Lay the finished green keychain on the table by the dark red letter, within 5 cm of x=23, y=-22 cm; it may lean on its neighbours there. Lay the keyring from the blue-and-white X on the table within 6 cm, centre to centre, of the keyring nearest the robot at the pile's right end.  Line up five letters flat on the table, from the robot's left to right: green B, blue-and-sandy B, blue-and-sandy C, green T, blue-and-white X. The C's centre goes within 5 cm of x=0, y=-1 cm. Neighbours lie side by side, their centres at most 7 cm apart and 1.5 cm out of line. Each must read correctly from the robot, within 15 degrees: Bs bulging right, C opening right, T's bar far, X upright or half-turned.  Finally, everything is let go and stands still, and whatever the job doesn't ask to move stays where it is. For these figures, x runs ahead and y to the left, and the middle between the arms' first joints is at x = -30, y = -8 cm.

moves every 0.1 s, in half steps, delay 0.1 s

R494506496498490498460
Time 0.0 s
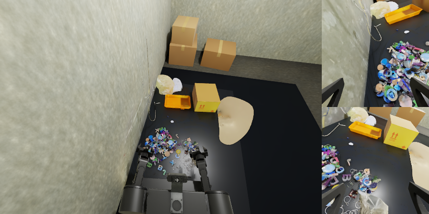C552 R578800367504539592596472507099e593792248 L466801372505540592594528482099e437792255

R486508495496480498460
R485516491492470494472
R485520489489464491493
R483526487487462491500
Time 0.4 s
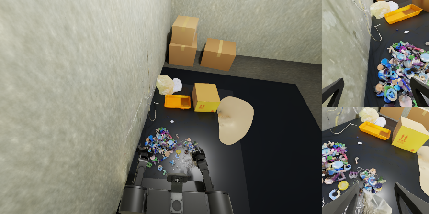C552 R574801366490542590593472523056e599790248 L466801372505540592594528482099e437792255

R481526487489464491500
R482522493491464490500
R480518495491462490500
R486518497491462488500
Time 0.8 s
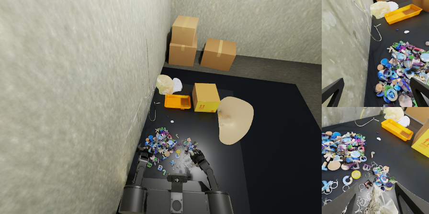C552 R568807362469550581582470550057e610784250 L466801372505540592594528482099e437792255

R486520497491462488500
R486520497493462488500
R484520495493464488500
R486522493493464486500
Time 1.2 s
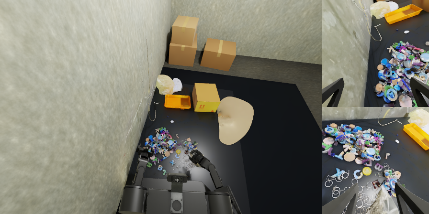C552 R562811359451556567562469572057e618779258 L466801372505540592594528482099e437792255

R484522495493462488500
R486522497493462486500
R490522499495464484500
R490522497497464484500
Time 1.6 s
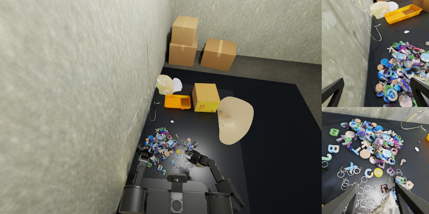C552 R556815356438562548538470588057e623774268 L466801372505540592594528482099e437792255

R488524495497464484500
R488524495497464484500
R488522497497464484500
R488522497499464482500
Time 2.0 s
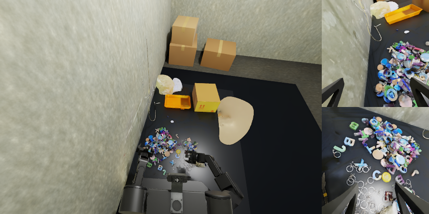C552 R551819353433568529510469595057e624770279 L466801372505540592594528482099e437792255

R486522497499464484500
R480522493499462486500
R480522495501462484500
R472520494501462486500
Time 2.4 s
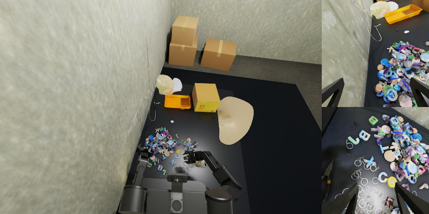C552 R549824351435576511481471594057e623766291 L466801372505540592594528482099e437792255

R462518494501462488500
R462520492503460488500
R466520494503460486500
R468520494505460486500
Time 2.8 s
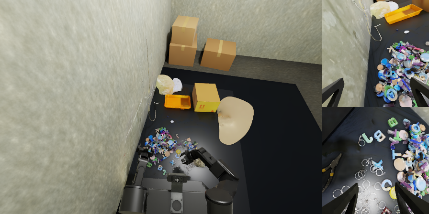C552 R544829348442581494454473585057e619761303 L466801372505540592594528482099e437792255

R466518496507460488500
R466518492505460488500
R466520492507460488500
R466520494509460487500
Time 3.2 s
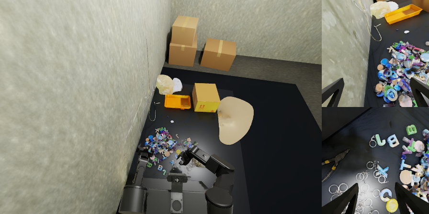C552 R539833345452586482431475568057e612757313 L466801372505540592594528482099e437792255

R466520494509460487500
R468520494509460487500
R468518496509460489500
R468518496511460489500
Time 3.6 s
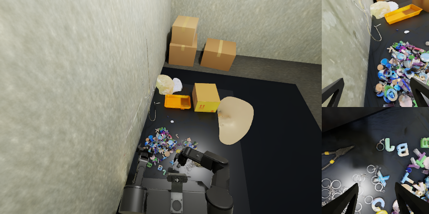C552 R534838343464590475413478545057e603753322 L466801372505540592594528482099e437792255

R470518496513460489500
R468518494514460491500
R468518494514460491500
R468520496514460491500
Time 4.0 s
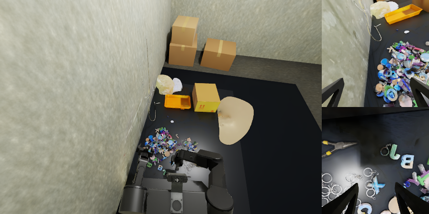C552 R529842340477594474403481518057e594751328 L466801372505540592594528482099e437792255

R466518496514460491500
R468518496514462493500
R468518498516460495500
R470518498516460495500
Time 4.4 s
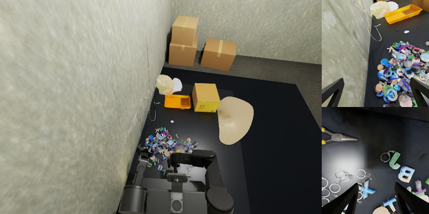C552 R524847338487597478402485490057e583751332 L466801372505540592594528482099e437792255

R468518498516460495500
R466518498516460497500
R468518498516462497500
R470518498518462499500
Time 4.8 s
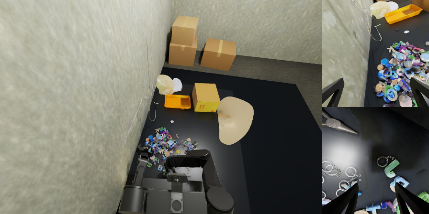C552 R518852335495599485409490460057e573751333 L466801372505540592594528482099e437792255

R468518498518460499500
R466518496516460501500e469518492
R464518498518460503500e475524485
R465522488512468505500
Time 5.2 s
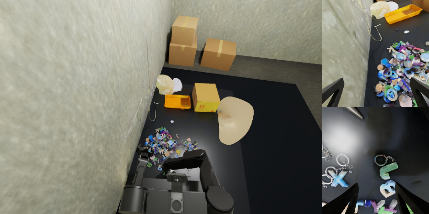C552 R513854337497600497423496437057e567752333 L466801372505540592594528482099e437792255

R466532468508466504500
R470522472506474502500e485532479
R475516483506480502500e499532478
R479518481502486506500
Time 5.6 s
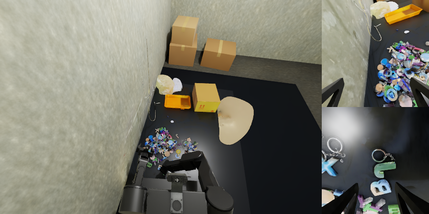C552 R508857335496600504438500422057e564755332 L466801372505540592594528482099e437792255

R489518487504486502500
R498518494502492500500
R494518492e509532477
R489520491e510538471
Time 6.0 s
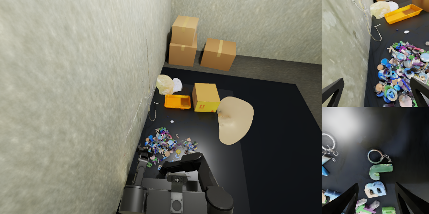C552 R507860335495600506444502417057e564758330 L466801372505540592594528482099e437792255

R491524480494506504500
R508520492
R506508504
R502504500
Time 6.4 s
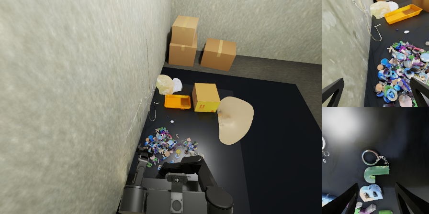C552 R506863333494600505444500417057e564762326 L466801372505540592594528482099e437792255

R500504498
R500502498
R500502498
R500504496
R500504496
R502504496
hold
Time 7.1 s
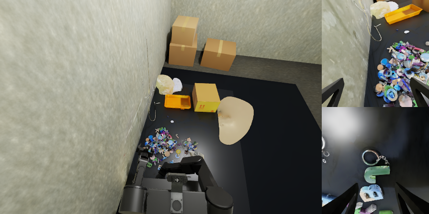C552 R506863333494600505444500417057e564762326 L466801372505540592594528482099e437792255

hold
hold
R504506498
R506512496
R508516494
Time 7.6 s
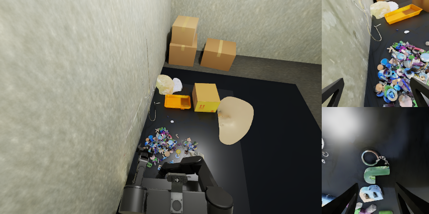C552 R506863333493600505444500417057e565763326 L466801372505540592594528482099e437792255

R508516494e509518485
R506512496e509518485
R508512494
R510512499
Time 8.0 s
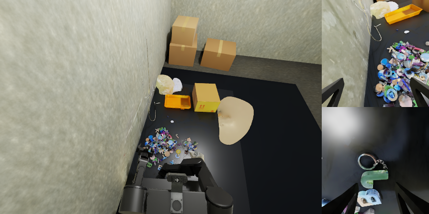C552 R505866331493600505444500417057e565765324 L466801372505540592594528482099e437792255

R510508505
R506506504
hold
hold
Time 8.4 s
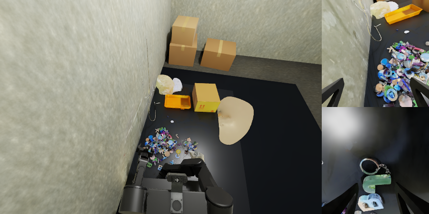C552 R507867332494600505443500418057e565766323 L466801372505540592594528482099e437792255

hold
hold
R494500506502498500500
R491500513504500502500
R492506502502500500500
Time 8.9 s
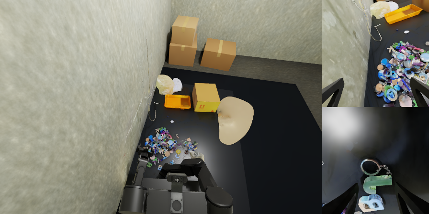C552 R507868333494600505444501417057e565766323 L466801372505540592594528482099e437792255

R489512487498500500500
R489512487
R491510488
R493510488498500500479
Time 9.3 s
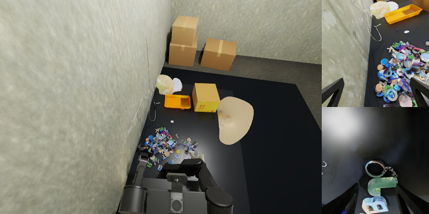C552 R508868334494600506443501418057e565766323 L466801372505540592594528482099e437792255

R493510488498500500479
R496508492500500498488
R504510492
R502510492
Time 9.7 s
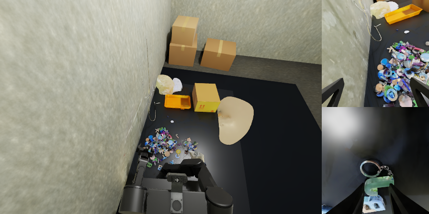C552 R506868333492600505444500417037e564766323 L466801372505540592594528482099e437792255

R501510490
R504500500
R505492510504500498500
R505482514
R499470514
R500456496498496500500
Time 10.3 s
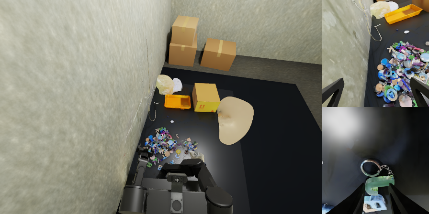C552 R506868333493600506442501418036e565766323 L466801372505540592594528482099e437792255

R499442486
R498452498
R492472502
R496486508
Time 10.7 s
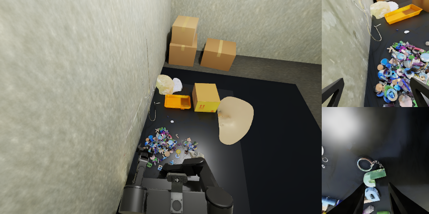C552 R507862330493600504443499418036e568764324 L466801372505540592594528482099e437792255

R499488512
R499488512
R499488512
R501490512
R502496508
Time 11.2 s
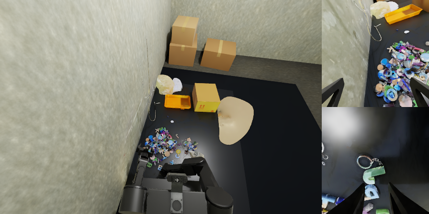C552 R506861331493600504443500417036e568764325 L466801372505540592594528482099e437792255

R502500502
hold
hold
hold
R502502500500492502522
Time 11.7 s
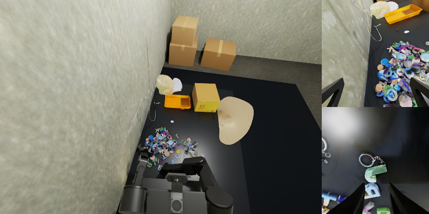C552 R506860331493600505444500417036e568763325 L466801372505540592594528482099e437792255

R502504500502484504522
R504508504504478506513
R504510506504472508500
R506512508504474506500
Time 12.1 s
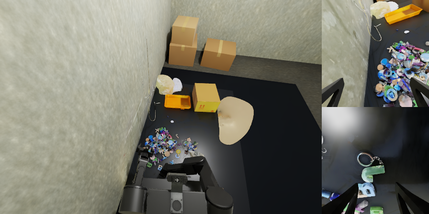C552 R505861330488599504456498410057e569762326 L466801372505540592594528482099e437792255

R513512513506480504500
R513516515504490502500
R513518511
R509520510
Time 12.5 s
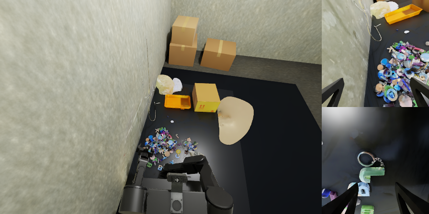C552 R505863330483598504468499405057e569761327 L466801372505540592594528482099e437792255

R502520504
R498516496
R496510496
R492506492
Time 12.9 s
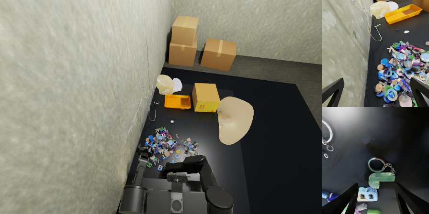C552 R508864333484599506467501406057e569761327 L466801372505540592594528482099e437792255

R492504494
R492504494
R492504494
R490504495
R490504493
R489502489
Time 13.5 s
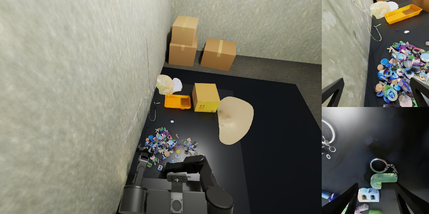C552 R508865334485599507467501406057e569761327 L466801372505540592594528482099e437792255

R493502488
R498502492
R498500496
hold
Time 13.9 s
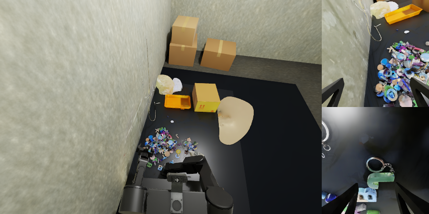C552 R507865333484599506467501406057e568762327 L466801372505540592594528482099e437792255

hold
R496502492
R495504488
R495508488
R498510494
R500508500
R504508506
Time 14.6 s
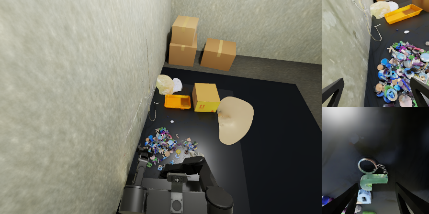C552 R506866330483598505467499405057e567763326 L466801372505540592594528482099e437792255

R504506508
R504504506
R502502504
hold
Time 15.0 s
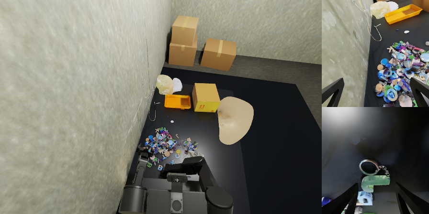C552 R506867331484599506467500406057e567763326 L466801372505540592594528482099e437792255

hold
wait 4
R500504500
R498508498
R498512498
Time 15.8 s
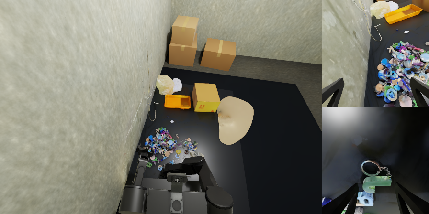C552 R506867332484599506467500406057e567763325 L466801372505540592594528482099e437792255

R498512498
R502508502
R502506506
R502502504500500500478
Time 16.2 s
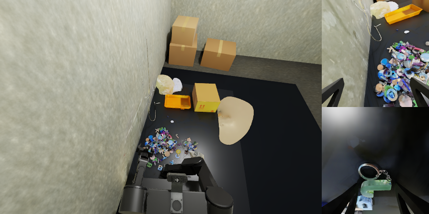C552 R506869331484599506467500406057e565764325 L466801372505540592594528482099e437792255

R500502502500500500478
R500500500500500500489
R500500500500500500493
R500500500500500500493
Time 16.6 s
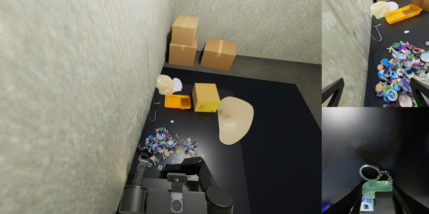C552 R506870332484599506467500405043e565764325 L466801372505540592594528482099e437792255

R500500500500500500493
R503492510502502498490
R507484522504502498490
R505472522
R505464522
R500448504
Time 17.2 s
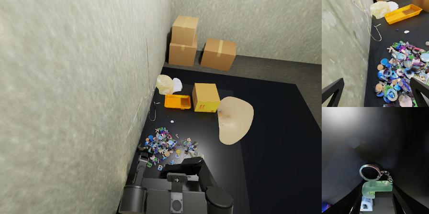C552 R506869330485599505468500405043e566764325 L466801372505540592594528482099e437792255

R506438500500500502490
R508456498
R506476508
R511488517
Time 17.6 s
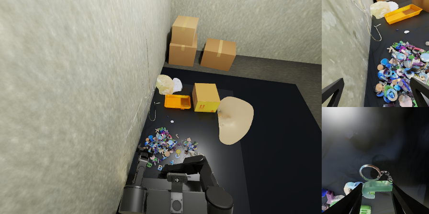C552 R505862328484599504469499405043e569761327 L466801372505540592594528482099e437792255

R513488519
R511488519
R511492517
R509496512
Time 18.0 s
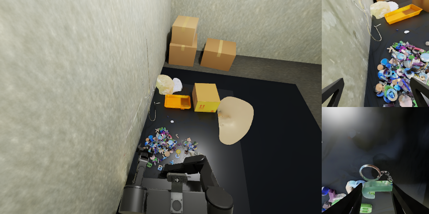C552 R505861329484599505469499405043e569760327 L466801372505540592594528482099e437792255

R504498504
hold
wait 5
R521500521500512502490
R542500544502522502490
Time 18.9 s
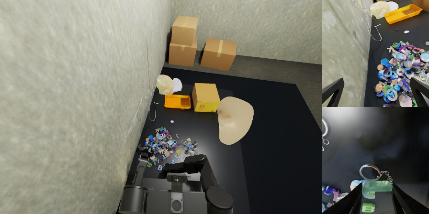C552 R506860330484599505468500405043e571760328 L466801372505540592594528482099e437792255

R544502540502520500490
R544504542502520500490
R539502546502524504490
R549502553502528504490
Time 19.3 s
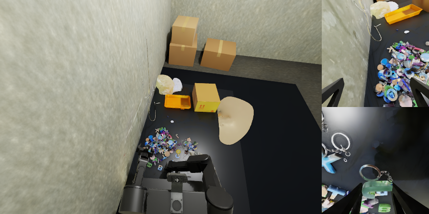C552 R513859338482598509454499411043e578759327 L466801372505540592594528482099e437792255

R567508556502532500490
R567508558502532500490
R553508549502528502490
R557512545502528502490
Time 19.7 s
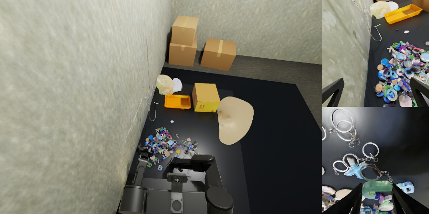C552 R524859349482597514438500422043e585758327 L466801372505540592594528482099e437792255

R562518543500532502490
R558520531500528500490
R558518537500528498490
R554516537500528502490
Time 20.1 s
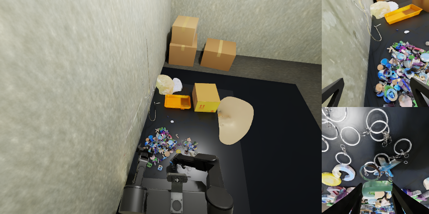C552 R533859358483597519426500433043e589757326 L466801372505540592594528482099e437792255

R554516539502528502490
R564518537500530498490
R566522536500532500490
R556520533500528500490
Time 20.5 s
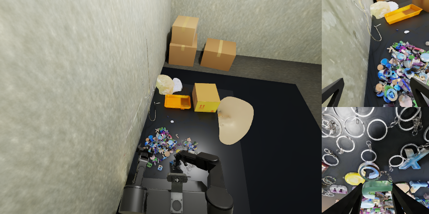C552 R541858369485596524415500448043e592757325 L466801372505540592594528482099e437792255

R560528531498530500490
R560532535500532500490
R550532529500528498490
R524538507498516498490
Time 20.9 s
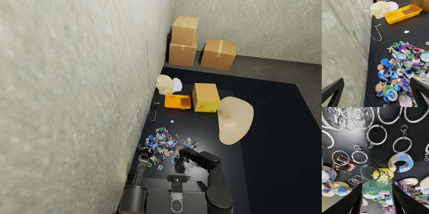C552 R557859380492595529405501469043e592757325 L466801372505540592594528482099e437792255

R489544491496506502490
R477546479
R483544479
R491534482
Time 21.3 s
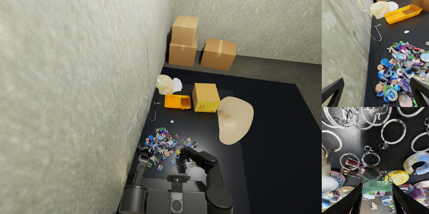C552 R557864382491595529405500470043e588759325 L466801372505540592594528482099e437792255

R491528482
R485524481498500502514
R479524479498500502508
R483520479496500500505
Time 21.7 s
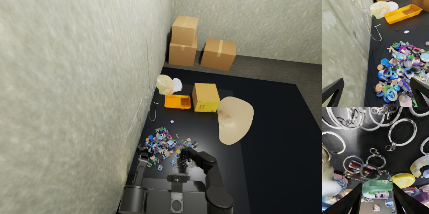C552 R558865383492595530404501471052e587759325 L466801372505540592594528482099e437792255

R487516481
R487498491
R488482499500500502500
R482478495500498502487
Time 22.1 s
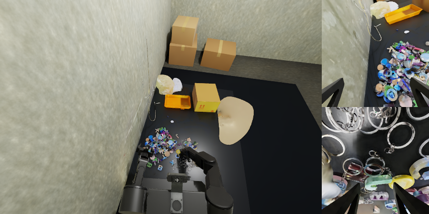C552 R558865382492595529404501471051e587759325 L466801372505540592594528482099e437792255

R489482491498498502487
R494488496500500502493
R494496498
R496502496
